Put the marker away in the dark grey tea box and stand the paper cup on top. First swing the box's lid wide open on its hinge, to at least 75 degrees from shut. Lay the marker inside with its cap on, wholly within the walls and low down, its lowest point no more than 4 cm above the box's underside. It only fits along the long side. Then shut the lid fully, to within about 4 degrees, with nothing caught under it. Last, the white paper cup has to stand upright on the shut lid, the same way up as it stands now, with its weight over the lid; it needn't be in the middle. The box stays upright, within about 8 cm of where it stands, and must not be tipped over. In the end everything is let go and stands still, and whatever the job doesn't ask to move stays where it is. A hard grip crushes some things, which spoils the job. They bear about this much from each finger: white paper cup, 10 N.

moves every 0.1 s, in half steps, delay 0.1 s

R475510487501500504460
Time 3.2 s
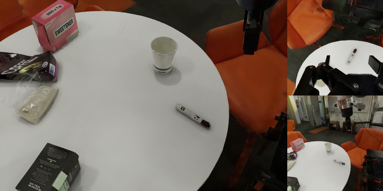C552 R559613371523596516476521405088e642507304

R451520472500500510460
R446524469501502512460
R436530459500504513460
R428534455499504516460
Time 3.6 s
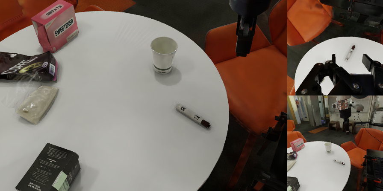C552 R554615369519597517476521405060e640507304

R420538451499504518460
R437530460498504514460
R437532457498504514463
R432532457499504516472
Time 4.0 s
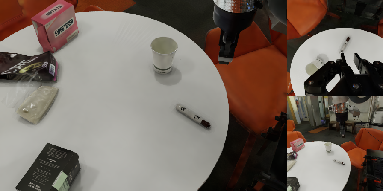C552 R544619363512598517474520405022e636506306

R421534452499506518482
R438530459498504514491
R437532457498504514500
R432532457497506515500
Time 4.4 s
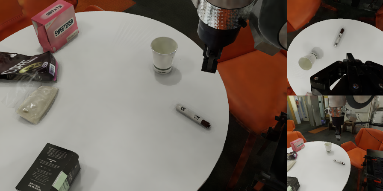C552 R535623357505598518472518406000e632506308

R421534452498506517500
R437526460498504514500
R431528459498504514500
R426528459498504514500
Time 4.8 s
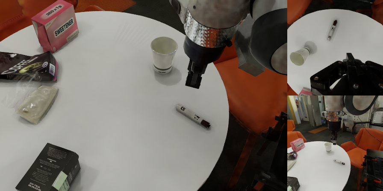C552 R526628352498598518470516406000e626506310

R416530456498504517500
R430524465500504513500
R429528466500504513500
R423528466501504514500
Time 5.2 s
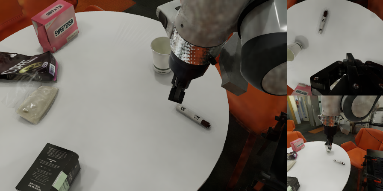C552 R516632345491598516468513406000e620506312

R414532460502504516500
R430526468501502512500
R427528468501502512500
R422530467501502514500
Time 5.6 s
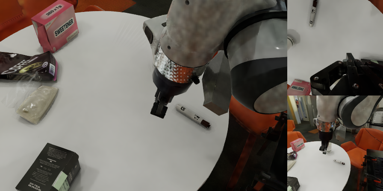C552 R507636340485597517466511406000e613508314

R412532461501502517500
R429528466500502513500
R428530465500502513500
R421530462501504514500
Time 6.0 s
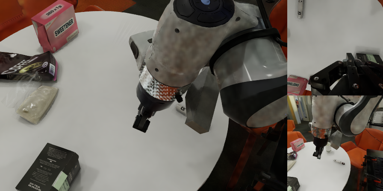C552 R497640335478596517465509407000e605510317

R413532458501504517500
R427528468500502513500
R426530469500502513500
R420532468501502514500
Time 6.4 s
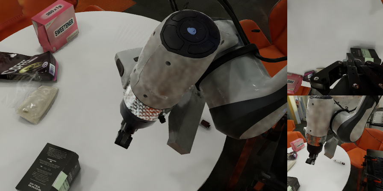C552 R488644328472594518464507407000e597513319

R412532464501502517500
R427528470501502514500
R426530469501502514500
R424530470501502514500
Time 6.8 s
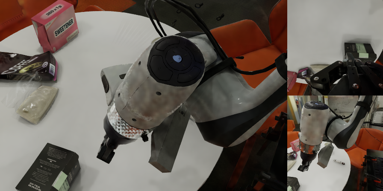C552 R478648323466592518463505407000e588518319

R423528468501502514500
R428528472501502514500
R444520480500502510500
R451518485500502510500
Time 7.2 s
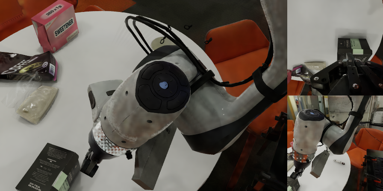C552 R469652318460590519462503407000e581522318

R457512490502502509500
R461510489502500509500
R467510490500500507500
R470508490500500507500
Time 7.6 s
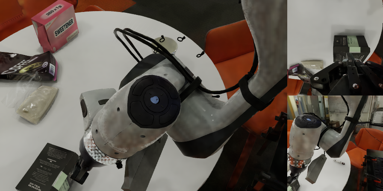C552 R465654316458589519461502408000e577525316

R471508492500500507500
R472508493500500507500
R471508492500500507500
R478506494
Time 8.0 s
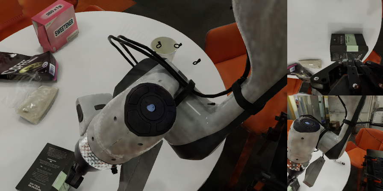C552 R462655315456588519461501408000e575527315

R482504496
R487502500
R490500500
R491500502
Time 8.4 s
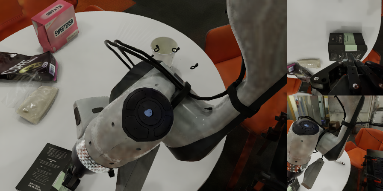C552 R460656314455587519461500408000e574528314

R493500500
R493500500
R494500499
hold
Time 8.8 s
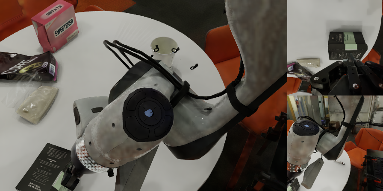C552 R460655314454587519461500408000e574528314

hold
hold
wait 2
R502530496
R501560492
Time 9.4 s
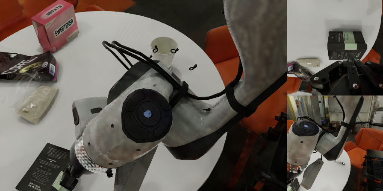C552 R459656314454586519461500408000e573529314

R500566490
R494582489
R489588489
R487580493
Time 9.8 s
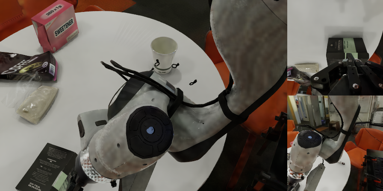C552 R460665313454587519461500408000e569533311

R480578497
R473572501
R465552507
R459536512
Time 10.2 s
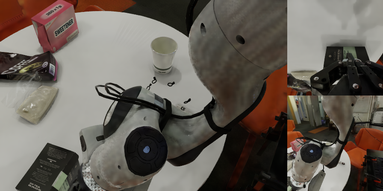C552 R459677312455587520461501408000e563541308

R460514510
R466502511
R476484508
R486470505
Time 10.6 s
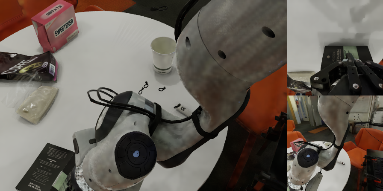C552 R454679314453586520461501408000e560546309

R494458505
R501448504
R496434511
R494424515501500494500
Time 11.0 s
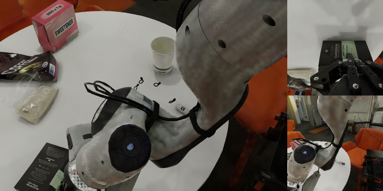C552 R451675313452586519462499408000e560545311

R487420520502500493500
R483422523502500493500
R475428527501500492500
R466434528501500492500
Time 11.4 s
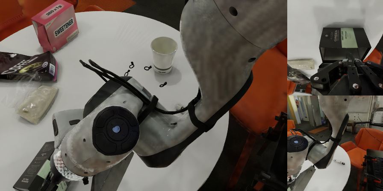C552 R446665316451585519462499408000e563541315

R456446531501500492500
R447456533501498494500
R442474532501498494500
R435490530500498493500
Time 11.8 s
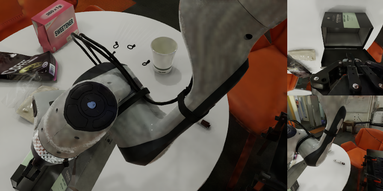C552 R438656320452585520461500408000e564540319

R435508527498498494500
R435520524498498494500
R453522518498498494500
R467520513498500494500
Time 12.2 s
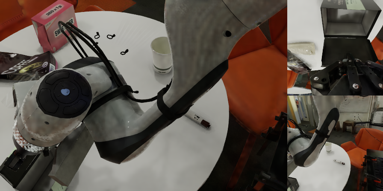C552 R429655324452585521462501408000e561545322

R482512506497500492500
R491506502497500492500
R502500499497498492500
R510498497497498492500
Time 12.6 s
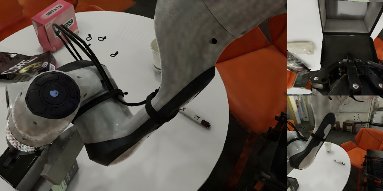C552 R426657325452585521461501408000e559550323

R539490488497498492500
R566480477497498492500
R567480479497500492500
R588470473494502489500
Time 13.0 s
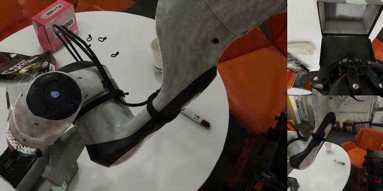C552 R427657324452586520462500407000e559548322

R602466472493504488500
R617462468491506484500
R603468474491506484500
R610476499488506481540
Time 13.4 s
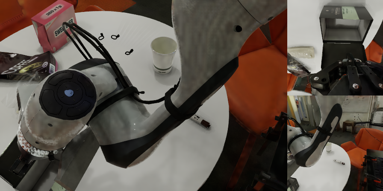C552 R436653320455587518462500408000e564541322

R615486522486508475540
R624494541485508471540
R605494535489504476532
R600498539489504476523
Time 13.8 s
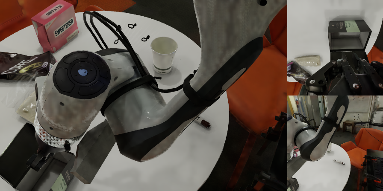C552 R447652322463592515457497410025e569534325

R600502542488504474514
R605506548485504471505
R589502540489500476500
R590500542487500477500
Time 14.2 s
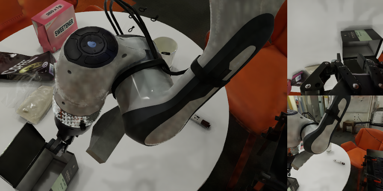C552 R457654330472595511453496412044e574531330

R593502542486502475500
R601502546484502472500
R585498536487500477500
R586498537485500477500
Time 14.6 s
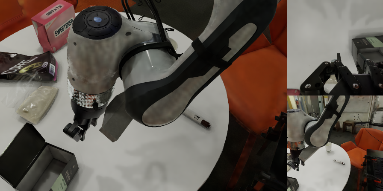C552 R466656339481598507450497414044e577530334

R590500535485502477500
R596502540482502473500
R582498531484500479500
R583496532484500479500
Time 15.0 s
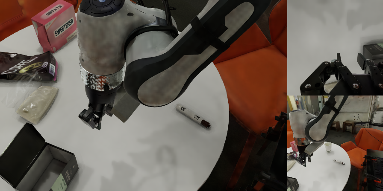C552 R475658348491600502447497416044e580529339

R586496533483502478500
R594498537481502475500
R578494526483500481500
R576494527481500482500
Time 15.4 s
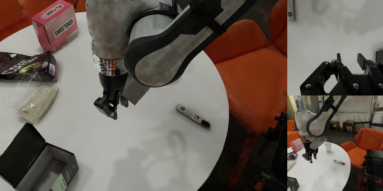C552 R485661356501600497443498418044e582529342

R577494529480502480500
R582496535477502477500
R565494526481502482500
R563496530481502482500
